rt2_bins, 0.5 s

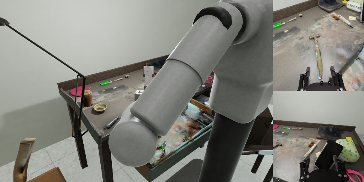R 360 -351 169, 94 21 -28, 22 -98 -1, 70. L 366 110 68, 65 -53 -55, -64 -77 0, 60. Camera -220 626 542, 70 -54 -48, -61 -79 0

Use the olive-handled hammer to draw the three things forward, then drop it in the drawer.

0 128 128 128 128 128 128 0 143 116 94 128 128 128 103
